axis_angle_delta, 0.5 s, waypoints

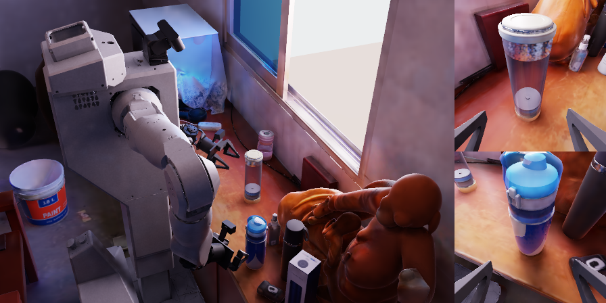R 215 -401 136, 80 32 -50, 37 -93 1, 89. L 379 34 160, 60 -73 -31, -77 -63 0, 89. Camera -228 -1433 1293, 31 77 -56, 93 -37 0

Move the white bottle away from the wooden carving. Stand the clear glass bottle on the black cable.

right position: 7.9 3.1 -1.6; rotation: 0.48 -0.87 0.04 1.1; gripper: 9.0
left position: 5.2 -6.5 -1.5; rotation: -0.75 -0.65 -0.10 3.6; gripper: 9.0
